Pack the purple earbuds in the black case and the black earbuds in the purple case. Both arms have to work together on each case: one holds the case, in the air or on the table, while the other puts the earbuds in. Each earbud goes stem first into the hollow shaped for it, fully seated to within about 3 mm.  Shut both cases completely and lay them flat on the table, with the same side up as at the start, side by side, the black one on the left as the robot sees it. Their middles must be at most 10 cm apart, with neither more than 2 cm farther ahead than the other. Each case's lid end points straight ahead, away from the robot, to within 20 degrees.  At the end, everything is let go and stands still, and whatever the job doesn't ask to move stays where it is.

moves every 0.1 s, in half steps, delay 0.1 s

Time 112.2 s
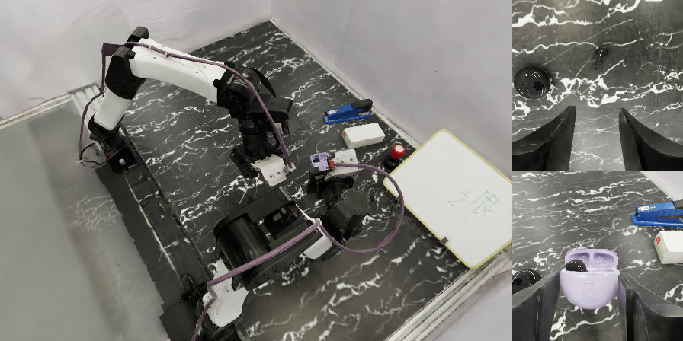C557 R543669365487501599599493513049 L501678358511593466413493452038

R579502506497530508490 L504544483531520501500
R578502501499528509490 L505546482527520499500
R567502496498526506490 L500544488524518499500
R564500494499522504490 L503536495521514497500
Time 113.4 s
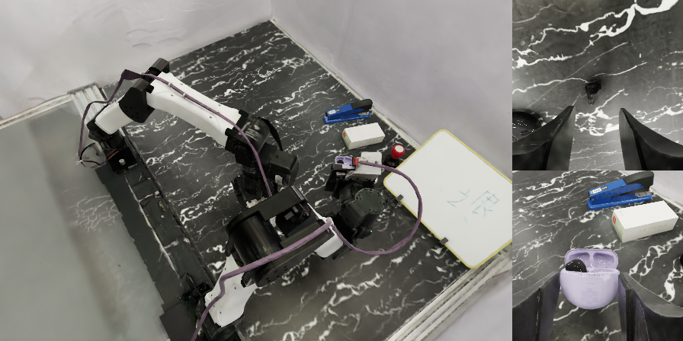C557 R558671365508504600600501492049 L500695352502598482405496468038

R512492500 L507518504505500496500
L507512504505500496500
L504512505505500496500
L503510507505500496500
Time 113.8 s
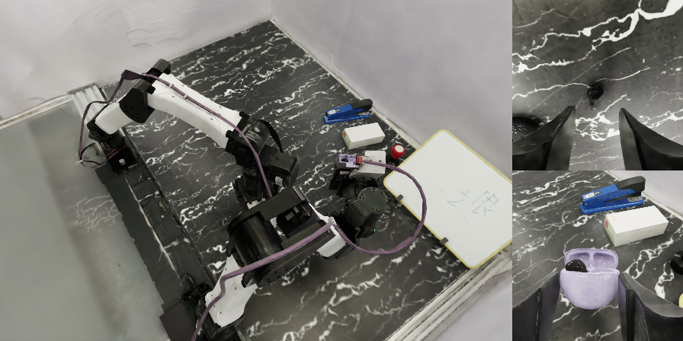C557 R560670365510503599600499490049 L500696352503598482405497468038

L502510508507500497500
L503506507505500496500
L503504507505500496500
L501502506
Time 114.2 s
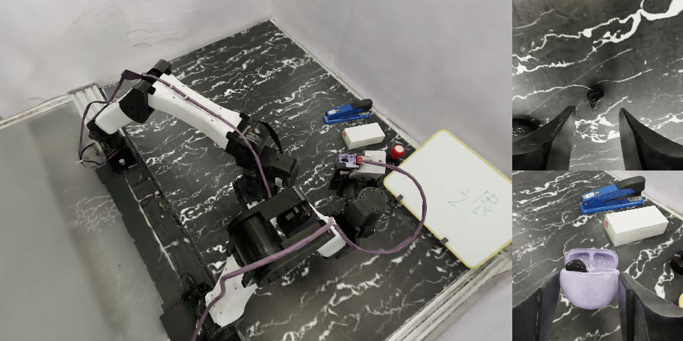C557 R560670365510503599600499490049 L500697352503598483405497468038

L502498504
L502494501
L501494498
L501494498
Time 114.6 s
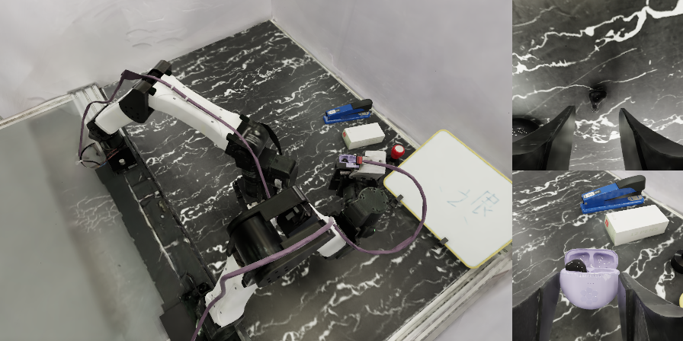C557 R560670365510503599600499490049 L500698353504599485405499468038

L500494500
L500494500
L500494500
L500494500
L500494500
L500494500
L500496500
L500496500
L500496500
L500496500
L500496500
L500496500
L500496500
L500496500
L498506499500500500494
L499514497500500500494
L498516496498500499495
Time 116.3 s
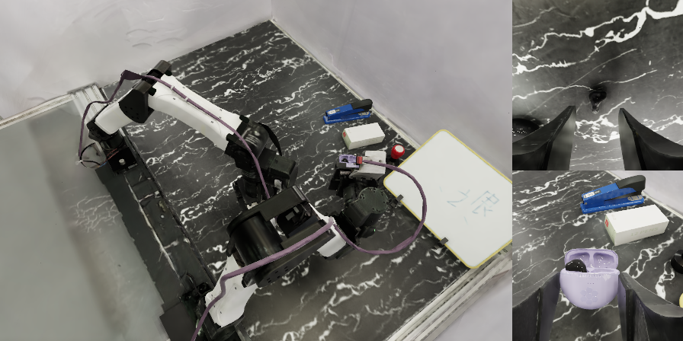C557 R560670365510503599600500490049 L500699353504599485405499468035

L502516497
L503518495
L506510494
L509510494
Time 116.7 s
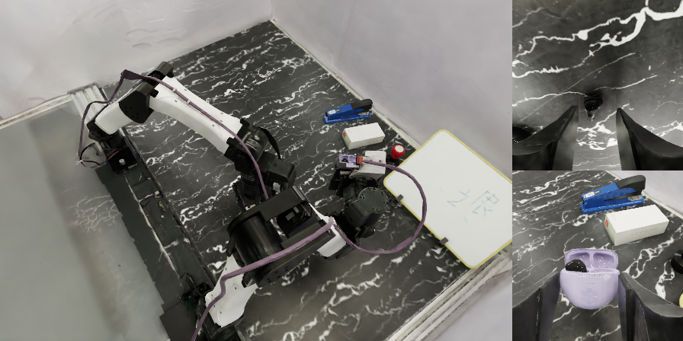C557 R560670365510503599600500490049 L499702354503599485405498468032

L507512493
L506510494
L503508495
L503504495
